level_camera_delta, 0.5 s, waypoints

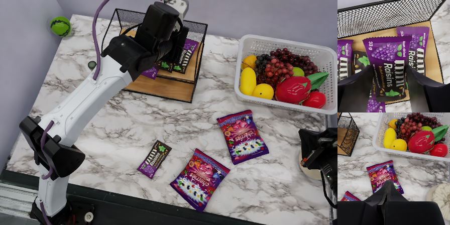R 302 475 119, 1 40 92, 100 1 -2, 0. L -2 558 408, 31 61 73, 92 1 -40, 52. Camera 779, -1 94 33, 100 1 0

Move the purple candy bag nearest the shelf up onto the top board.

R500500500 L503521508499499500515
